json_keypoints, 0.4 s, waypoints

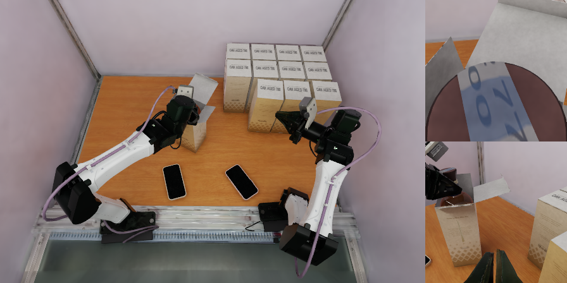R 228 -246 346, 68 72 -14, 73 -69 0, 3. L 346 49 280, 87 -22 -44, -24 -97 1, 33. Camera -183 14 945, 48 -5 -87, -8 -100 2
{"right": {"points": [146.5, -332.7, 362.7, 219.5, -238.3, 345.9, 236.2, -253.9, 345.8]}, "left": {"points": [241.6, 75.1, 333.7, 339.4, 22.9, 280.7, 352.1, 74.6, 280.1]}}

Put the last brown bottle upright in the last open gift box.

{"right": {"points": [146.4, -332.6, 362.8, 219.7, -238.4, 345.9, 236.1, -253.9, 345.8]}, "left": {"points": [224.7, 67.0, 319.8, 325.0, 37.2, 260.2, 328.9, 56.8, 260.4]}}
